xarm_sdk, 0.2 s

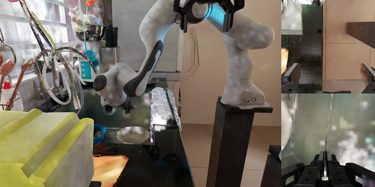R 559 -252 -78, -28 -75 -60, 24 -66 71, 3. L 319 254 312, -2 -1 -100, -100 -2 2, 85. Camera 432 704 296, 7 -95 -29, -100 -7 0
right.set_servo_cartesian([558.6, -252.0, -78.3, 130.4, 21.8, -3.3])
right.set_gripper_position(32)
left.set_servo_cartesian([318.9, 254.2, 312.4, 178.9, -0.3, -89.0])
left.set_gripper_position(849)

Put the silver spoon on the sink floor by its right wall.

right.set_servo_cartesian([589.2, -262.3, -122.2, 130.2, 21.0, -2.9])
right.set_gripper_position(0)
